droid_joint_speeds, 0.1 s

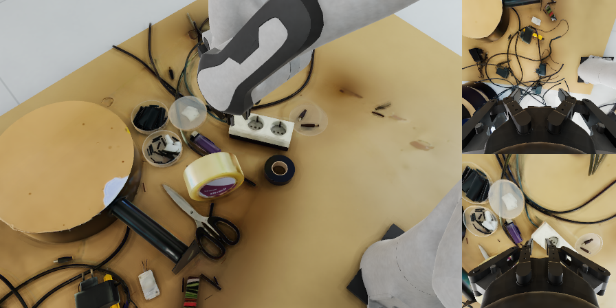R joints 7 7 -11 -146 4 150 -32, 447 -344 83, -4 2 -100, -35 -94 0, 28. L joints 1 -41 1 -153 1 112 46, 329 319 312, 0 0 -100, -100 -1 0, 85. Camera 151 0 750, 32 -35 -88, -74 -67 -1

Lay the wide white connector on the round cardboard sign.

[0.06, 0.13, 0.18, 0.19, -0.04, -0.05, -0.49, 0.67, 0.00, 0.00, 0.00, 0.00, 0.00, 0.00, 0.00, 0.00]
